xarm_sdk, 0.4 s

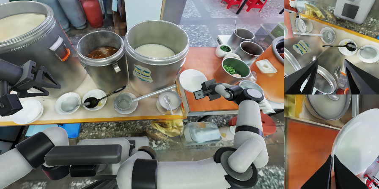R 369 -501 235, 42 14 -90, 85 30 44, 4. L 247 162 467, 12 -40 -91, -24 88 -42, 54. Base. Camera 29 -132 807, 49 -3 -87, -3 -100 2
right.set_servo_cartesian([368.9, -501.3, 235.0, 153.9, 0.1, 109.2])
right.set_gripper_position(40)
left.set_servo_cartesian([246.6, 162.0, 467.4, -155.5, 0.8, -164.5])
left.set_gripper_position(506)
base.move(0.0, 0.0, 0.0)

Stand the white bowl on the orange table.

right.set_servo_cartesian([405.3, -532.7, 232.8, 153.7, 0.2, 99.6])
right.set_gripper_position(0)
left.set_servo_cartesian([245.4, 163.1, 465.5, -155.9, 0.9, -164.6])
left.set_gripper_position(510)
base.move(-0.2, 0.3, 0.0)
